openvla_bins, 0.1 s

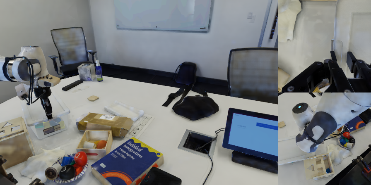R -454 116 936, 2 91 41, -59 -32 74, 26. Camera 631, -3 -90 -44

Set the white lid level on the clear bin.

128 127 128 128 127 127 12
